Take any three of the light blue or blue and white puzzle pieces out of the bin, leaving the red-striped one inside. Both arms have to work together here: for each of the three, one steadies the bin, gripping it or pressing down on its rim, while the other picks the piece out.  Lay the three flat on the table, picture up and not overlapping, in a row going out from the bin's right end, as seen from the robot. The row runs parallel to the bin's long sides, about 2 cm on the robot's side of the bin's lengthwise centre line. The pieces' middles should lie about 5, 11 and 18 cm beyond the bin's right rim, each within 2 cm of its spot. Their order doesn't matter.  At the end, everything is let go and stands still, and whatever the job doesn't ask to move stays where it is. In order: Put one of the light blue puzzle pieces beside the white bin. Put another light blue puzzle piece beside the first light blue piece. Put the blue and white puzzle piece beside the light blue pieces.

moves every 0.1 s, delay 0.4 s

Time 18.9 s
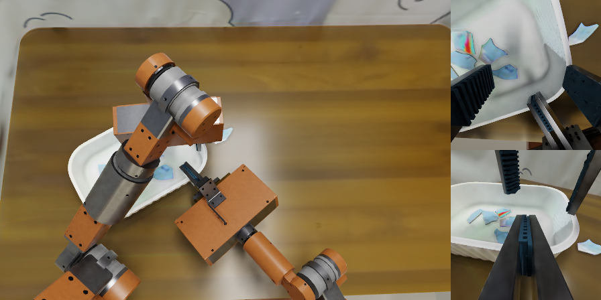C574 R486674291440532573577500564000e579674180 L480673298500600500598500518068e450651248

L494514495
L498505499
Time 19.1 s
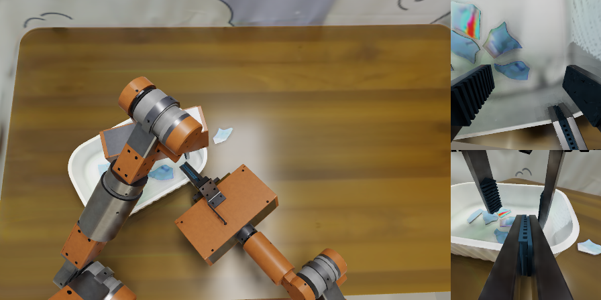C574 R486674291440532573577500564000e579674180 L475682295500600500595500532068e447656242

hold
hold
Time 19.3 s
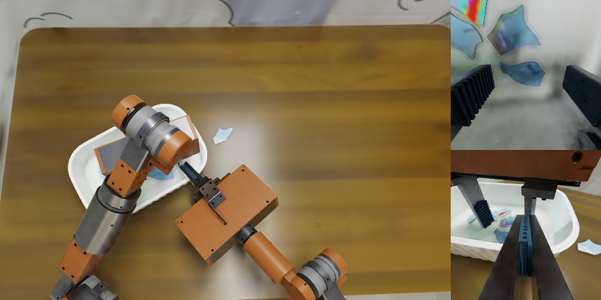C574 R486674291440532573577500564000e579674180 L472687292500600499593501538068e445659238

hold
L501503499
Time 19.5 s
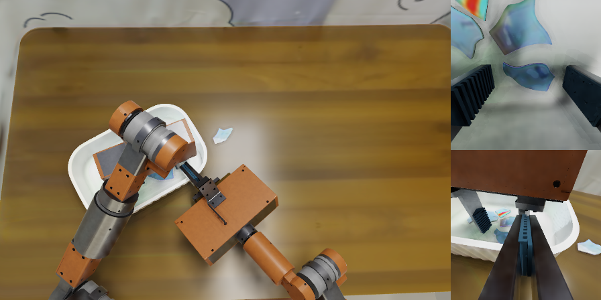C574 R486674291440532573577500564000e579674180 L472688293500600500592500538068e445660237

L502506497
L501506498
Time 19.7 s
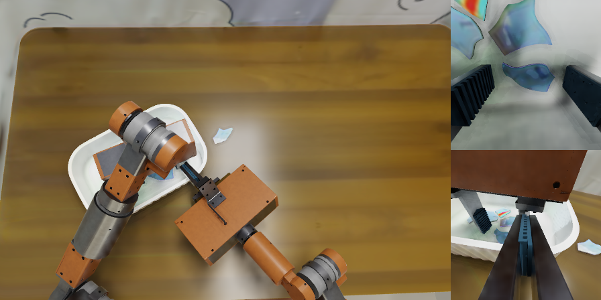C574 R486674291440532573577500564000e579674180 L472689293500600500592500539068e445661236

L500505499
L500503500500500500495
L500502500500500500495
L500501500500500500490
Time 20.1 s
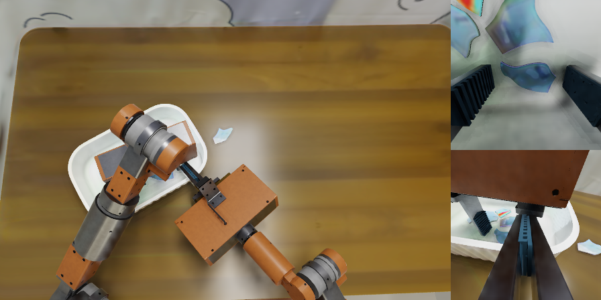C574 R486674291440532573577500564000e579674180 L472690292500600500592500539068e445661236

L500500500500500500490
L500500500500500500490
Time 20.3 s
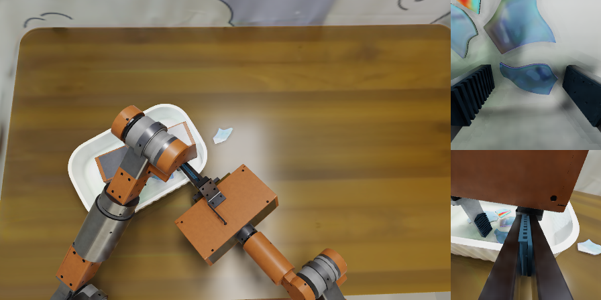C574 R486674291440532573577500564000e579674180 L472690292500600500592500539066e444661235

R500501500 L500500500500500500490
L501493500500500500490
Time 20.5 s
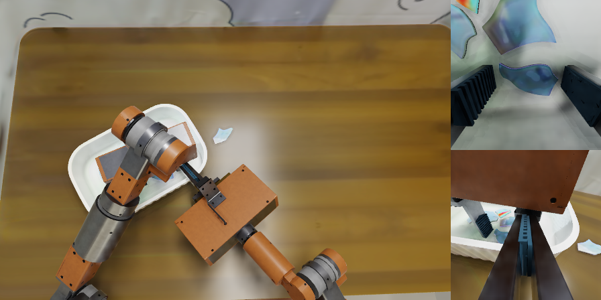C574 R486674291440532573577500564000e579674180 L472690292500600500592500539059e444661235

L502487501500500500490
L505485503500500500495
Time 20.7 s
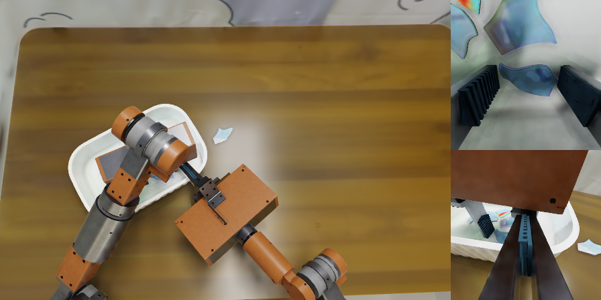C574 R486674291440532573577500564000e579674180 L472690292500600500592500539054e444661235

L507484504500500500495
L505490503500500500495
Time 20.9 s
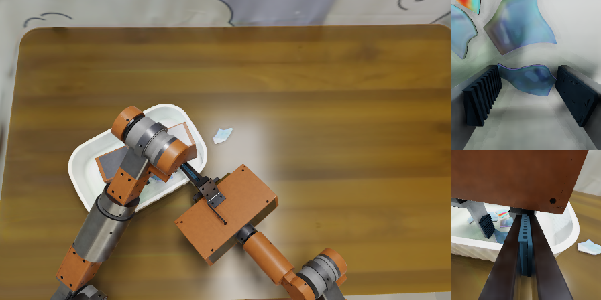C574 R486674291440532573577500564000e579674180 L472689292499600499592501539052e445661236

L502497501500500500505
hold
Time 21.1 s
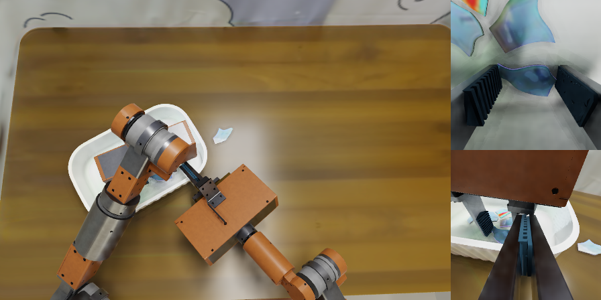C574 R486674291440532573577500564000e579674180 L473686293499600500592501539052e446659237

hold
L504494503
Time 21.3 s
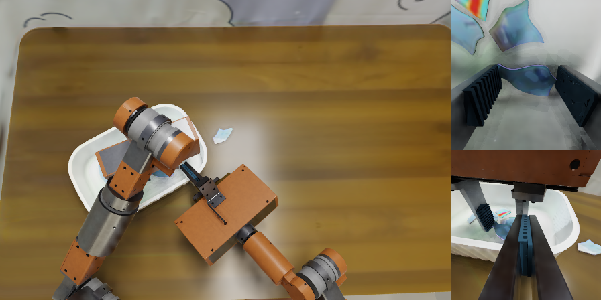C574 R486674291440532573577500564000e579674180 L474684294499600500592501539052e447658238

L508487505500501500500
L518475511501504499500
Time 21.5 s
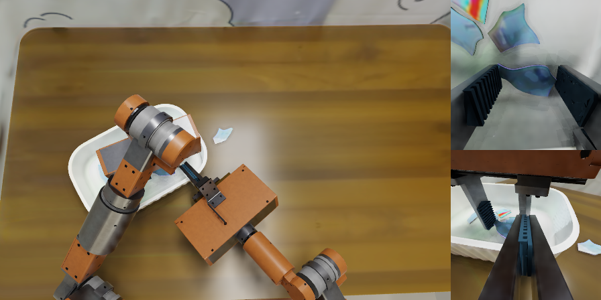C574 R486674291440532573577500564000e579674180 L474684294499600500592501539052e448658239

L525466516501505500500
L527471517501510500500
L526480516500516500500
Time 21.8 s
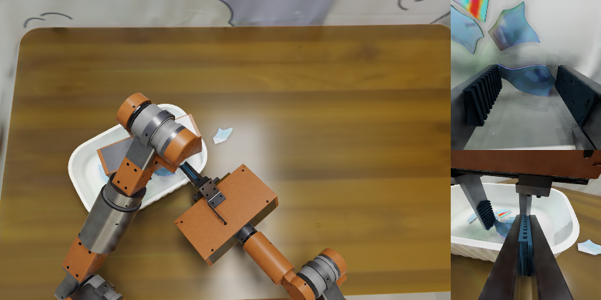C574 R486674291440532573577500564000e579674180 L475682294499600500592501538052e449656241

L524490515500520500500
L523496515500522500500
